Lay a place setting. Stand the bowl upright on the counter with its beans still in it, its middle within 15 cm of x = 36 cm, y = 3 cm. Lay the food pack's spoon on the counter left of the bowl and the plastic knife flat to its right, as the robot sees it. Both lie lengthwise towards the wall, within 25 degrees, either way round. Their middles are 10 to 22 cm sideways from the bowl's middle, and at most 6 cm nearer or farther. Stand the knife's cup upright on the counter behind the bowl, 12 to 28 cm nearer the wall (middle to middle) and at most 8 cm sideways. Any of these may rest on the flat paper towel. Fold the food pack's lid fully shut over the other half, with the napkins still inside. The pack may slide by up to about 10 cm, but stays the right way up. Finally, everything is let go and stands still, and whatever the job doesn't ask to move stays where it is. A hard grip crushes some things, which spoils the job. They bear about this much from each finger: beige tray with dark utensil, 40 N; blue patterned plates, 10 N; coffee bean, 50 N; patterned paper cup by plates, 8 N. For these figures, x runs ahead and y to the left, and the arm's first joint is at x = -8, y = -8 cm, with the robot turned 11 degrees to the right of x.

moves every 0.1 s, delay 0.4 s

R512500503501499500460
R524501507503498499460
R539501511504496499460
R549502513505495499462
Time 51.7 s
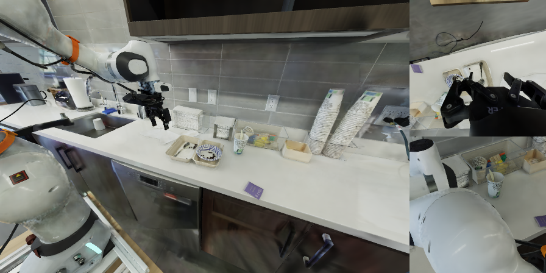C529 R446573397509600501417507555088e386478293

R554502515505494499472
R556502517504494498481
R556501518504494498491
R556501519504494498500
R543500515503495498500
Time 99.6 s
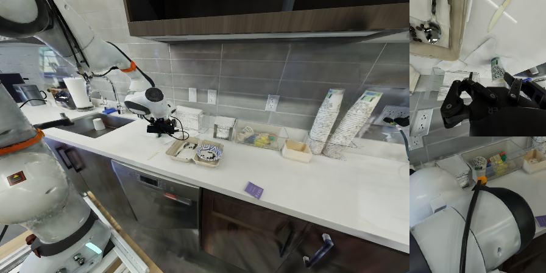C529 R438593444489575565401490494088e401478323

R534493468489525499500
R534493468490525499500
R534494469490525500500
R533494469490525502500
R533495470491524503500
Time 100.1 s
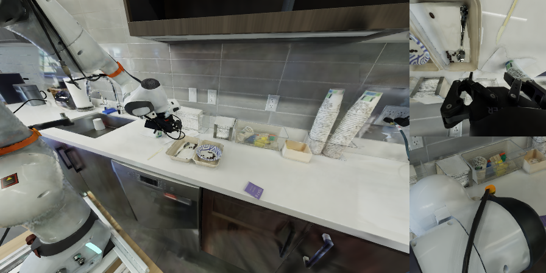C529 R451592432506585552404491526088e398477317

R533495471492524503500
R533495474492524504500
R534494476493524504500
R535495479494525505500
R536496480494525506500
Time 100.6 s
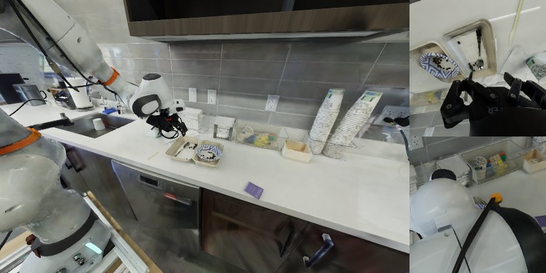C529 R464592420518591536418494556088e394477315

R536497481495524506500
R536499483496524507500
R536502485497524508500
R537504486497524509500
R538505487497524509500
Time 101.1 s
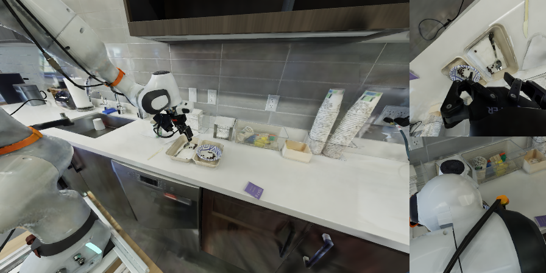C529 R477592408521595521441495580088e394477316

R540505487498524509500
R541506486498524509500
R541506485498524509500
R541506485497524509500
R539505487498522508500
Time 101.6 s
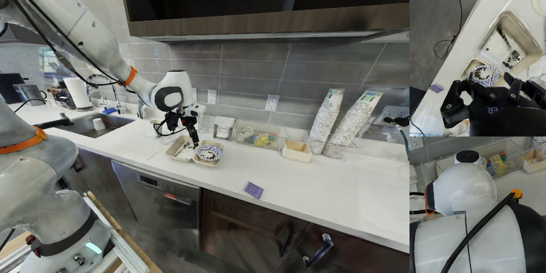C529 R489593398517598510470495595088e400477318

R532504493498517506500
R528504495498514505500
R524503497498512505500
R522503498498510504500
R520502498499509503500
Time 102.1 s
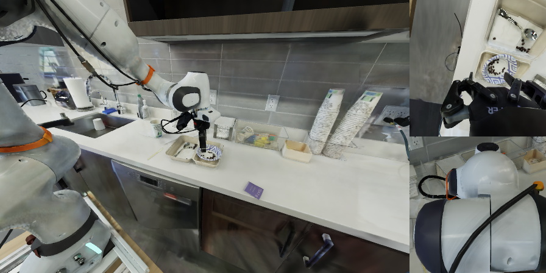C529 R501595389508600504501496600088e411479318

R518502499499507503500
R517502499499506502500
R516501500498505502500
R516501500498505502500
R516502499498505502500
